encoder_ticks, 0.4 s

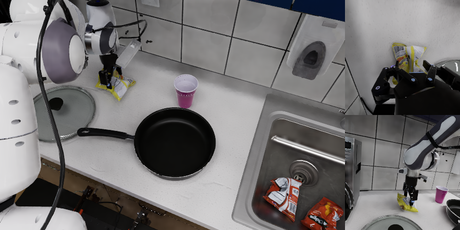R joints 21 42 -3 -95 4 134 -78, 642 212 45, -3 -1 -100, -100 -4 3, 83. Camera -6 -304 873, 56 23 -80, 38 -93 0
2287,2520,2012,971,2089,3577,1157,83

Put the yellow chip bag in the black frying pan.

2292,2532,2008,978,2089,3596,1171,22
